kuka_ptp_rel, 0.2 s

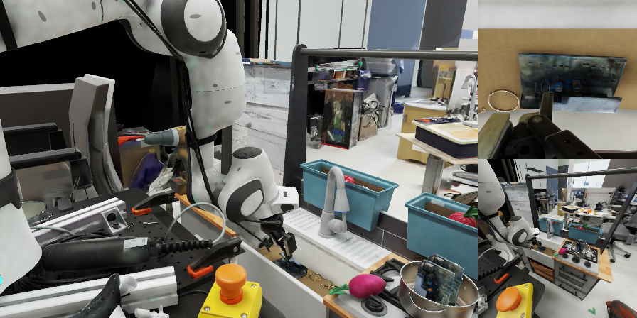R joints 6 73 -1 -100 -6 195 7, 627 71 -39, 36 5 -93, -8 100 2, 72. Camera 70 -558 512, 53 79 -31, 83 -56 0

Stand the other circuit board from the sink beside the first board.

PTP_REL {A1 0.83, A2 3.70, A3 -0.48, A4 5.27, A5 1.53, A6 -1.63, A7 1.53}
GRIP(72.4)
